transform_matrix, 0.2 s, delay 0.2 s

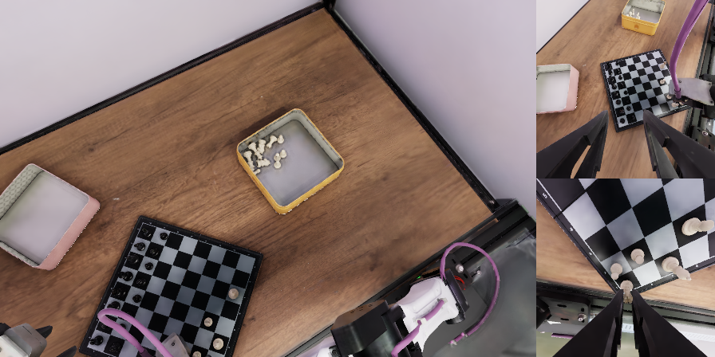R 91 147 49, 0 0 -100, 21 -98 0, 10. L 258 272 204, 27 -61 -75, -91 -42 1, 43. Camera 152 -9 750, 29 -19 -94, -52 -86 2
right matrix: 0.977 0.214 0.003 0.091 0.214 -0.977 0.000 0.147 0.003 0.000 -1.000 0.049; gripper: 0.010
left matrix: 0.325 -0.906 0.272 0.258 -0.672 -0.423 -0.607 0.272 0.665 0.015 -0.747 0.204; gripper: 0.043

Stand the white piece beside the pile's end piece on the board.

right gripper: 0.030
left matrix: 0.326 -0.906 0.270 0.258 -0.672 -0.423 -0.608 0.272 0.665 0.016 -0.747 0.204
